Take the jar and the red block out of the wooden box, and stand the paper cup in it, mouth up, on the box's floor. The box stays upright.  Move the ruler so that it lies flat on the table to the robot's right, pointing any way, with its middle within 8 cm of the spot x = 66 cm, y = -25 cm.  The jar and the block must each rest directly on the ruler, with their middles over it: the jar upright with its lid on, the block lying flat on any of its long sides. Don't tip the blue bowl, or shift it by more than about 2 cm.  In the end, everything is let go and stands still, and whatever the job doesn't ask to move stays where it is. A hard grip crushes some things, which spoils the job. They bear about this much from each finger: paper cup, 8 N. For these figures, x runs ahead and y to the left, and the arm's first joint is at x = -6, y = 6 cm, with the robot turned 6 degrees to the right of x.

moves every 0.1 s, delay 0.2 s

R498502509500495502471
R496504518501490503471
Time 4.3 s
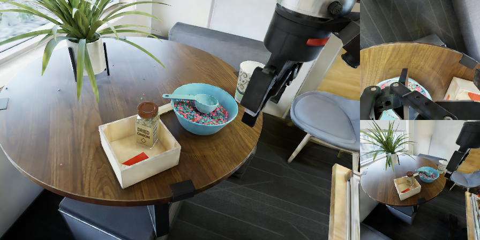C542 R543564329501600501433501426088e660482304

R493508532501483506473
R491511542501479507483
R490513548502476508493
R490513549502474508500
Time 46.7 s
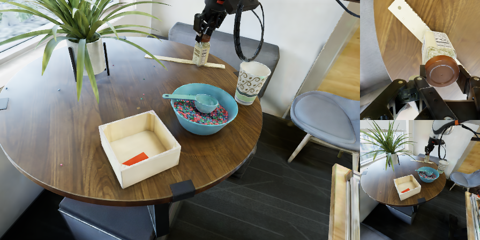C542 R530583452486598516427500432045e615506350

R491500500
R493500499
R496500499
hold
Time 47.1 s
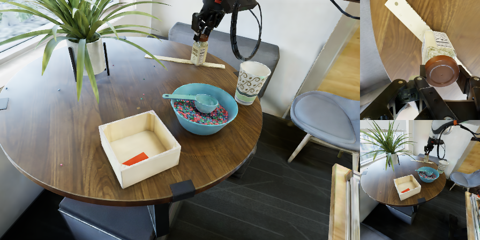C542 R528583453486598515426500432045e614508350

hold
R502500499
R502500499
R502499499
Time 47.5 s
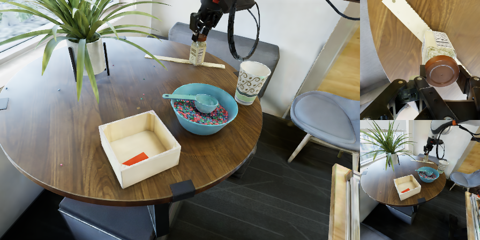C542 R527583453486598515427500432045e613508350

R502499499
R502500499
R502500499
R502500499
R502500499
R502500499
R502500499
R502500499
R502500499
R502500499
R502500499
R502500499
R502500499500500500520
R502500499500500500520
R502500499500500500520
R501498500500500501513
R499494501
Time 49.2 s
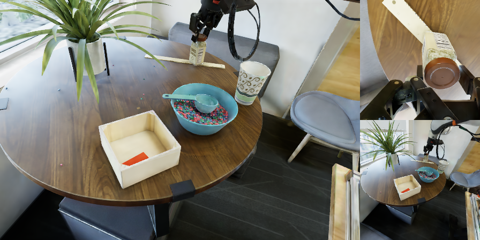C542 R527584453486598515427500432056e613508350

R498493501
R498494501
R498497501
hold
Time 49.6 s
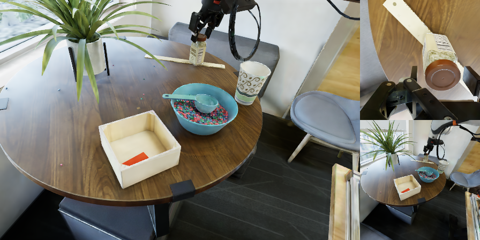C542 R528584452486598515427500432065e613508350

R499502501
R499502501
R498502501
R498492501
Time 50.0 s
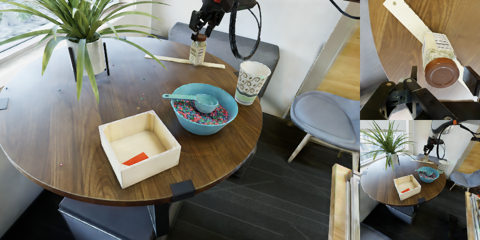C542 R528583452486598515427499432065e613508350

R498483501
R497476494499493499500
R496472486497485498500
R496474472496482496500
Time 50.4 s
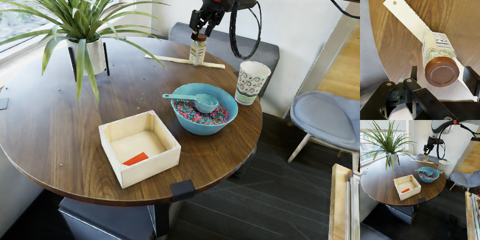C542 R527582452485598515427499432065e614507350

R495477462496482496500
R495480455496483496500
R496484450496485496500
R500487448497486495500
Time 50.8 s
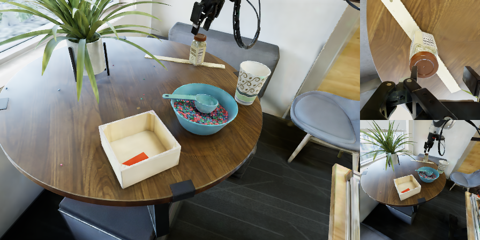C542 R525574445484598510439498420065e615505348

R502489447497488495500
R505492458498491495500
R506493459499491494500
R507494458499490494500
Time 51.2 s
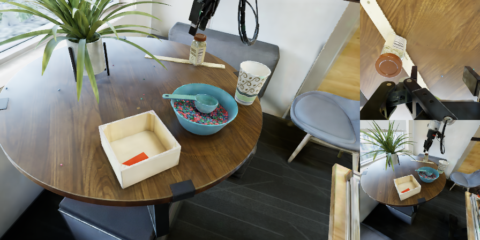C542 R521570431483598504451495413065e618501344

R505493453499489494500
R506494461500491494500
R505494461500490494484
R505494460500488494484
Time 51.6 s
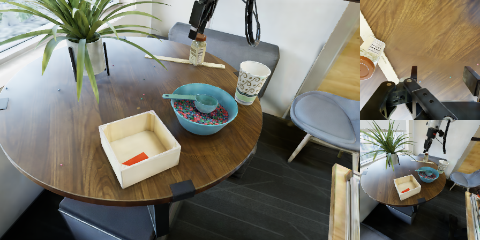C542 R520568419484599500460494408065e620497339

R503495456499486494487
R504496465500489495500
R502496464500489494500
R501497463500488494500
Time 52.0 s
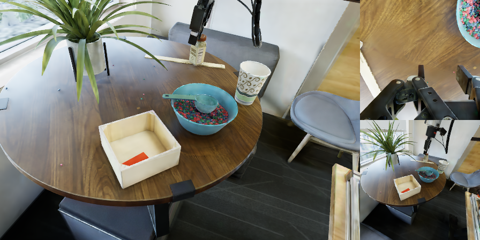C542 R518567406486599496472492404048e622494336

R499497459499486494500
R500497468500489495500
R499498467500489495500
R497499466500488494500
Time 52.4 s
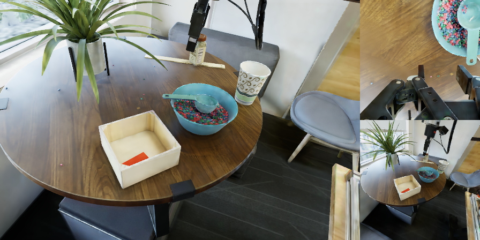C542 R515566394488599492484490402048e623493333

R495499461500486494500
R496499470500489495500
R494499470500489495500
R493500470500488495500
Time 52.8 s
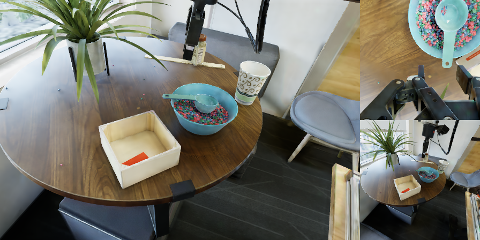C542 R512566382491599488497488401048e623493331

R489501466500487495500
R490500474501489495500
R486502473501489495500
R483504474501488495500
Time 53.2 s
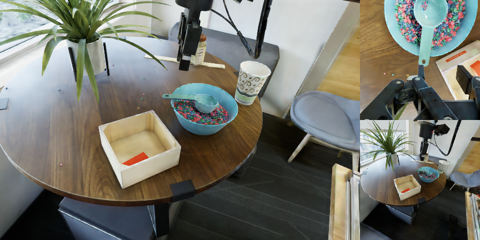C542 R509566370494599485510486401048e621493329

R479506471500487495500
R481506479501490495500
R480508479501490495500
R478510478501490495500
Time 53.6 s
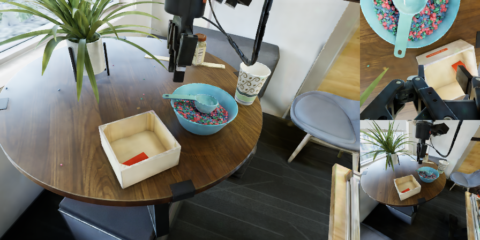C542 R505567358498598483522484404048e619494327

R476511474501489495500
R479510480501491495500
R479513480501489495500
R478517479501487495500
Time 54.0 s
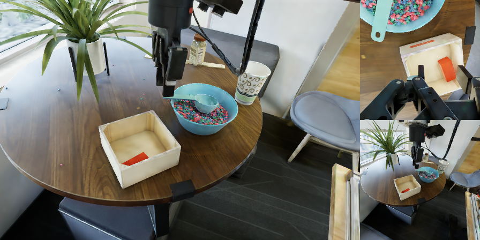C542 R500569348501598481532481407048e614496327

R477520477501486495500
R481517485501489495500
R483520489501488495500
R485520494501488496500
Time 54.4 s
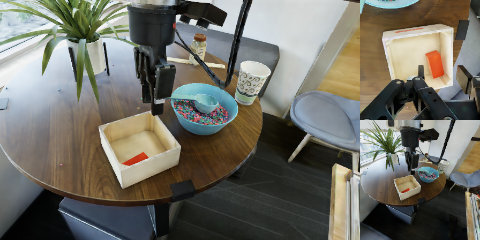C542 R495574338506598479543478412048e609501326

R486521496501488496500
R488520498502490496500
R490516500502492496500
R492514503502493496500
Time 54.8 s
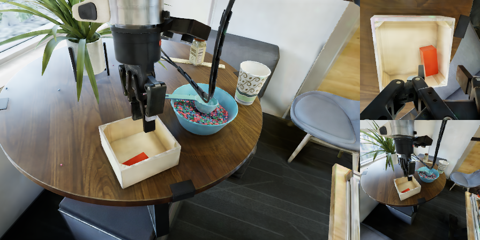C542 R492579332510597477553476419048e603505326

R494512506502494496500
R495512507503495497500
R495512508503495497500
R496512507503495497500
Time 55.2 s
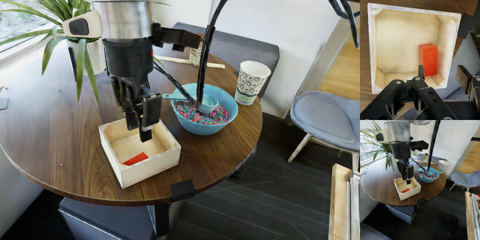C542 R491583330513596477559474424048e600508327

R496512507503495497500
R497511507503496497500
R497508508503498497500
R497505508504499497500
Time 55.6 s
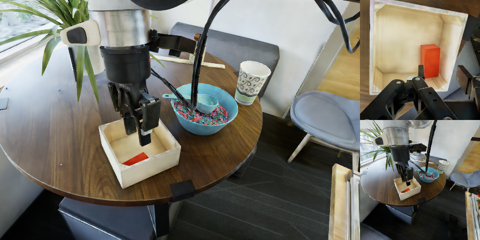C542 R490586330514596477563473427048e599510327

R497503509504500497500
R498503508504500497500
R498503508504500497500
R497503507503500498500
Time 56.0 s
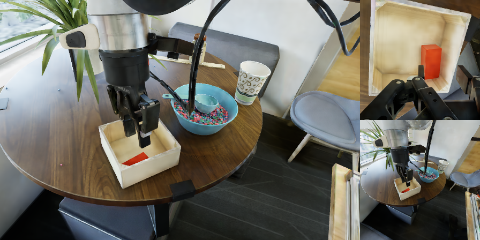C542 R490586330515596477564473428048e598511327

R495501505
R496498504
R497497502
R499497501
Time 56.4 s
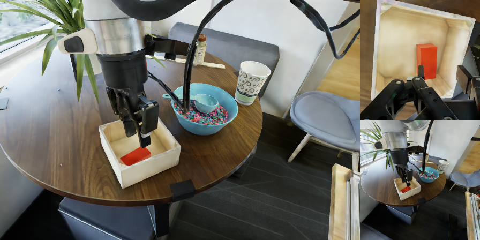C542 R490588331517596479564473428048e596513327

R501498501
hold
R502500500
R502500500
